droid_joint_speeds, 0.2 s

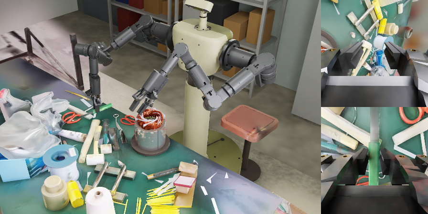R joints -35 66 68 -85 42 123 47, 493 -339 108, 9 4 -100, -39 -92 -7, 21. L joints -152 -107 145 -96 -16 110 -148, 563 61 319, 63 -22 -74, 74 -10 66, 42. Camera 1495 1055 1265, -61 -55 -56, -67 74 0

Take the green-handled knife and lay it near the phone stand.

[0.17, 0.25, -0.15, 0.16, -0.14, -0.12, 0.57, 1.00, 0.00, 0.00, 0.00, 0.00, 0.00, 0.00, 0.00, 0.44]
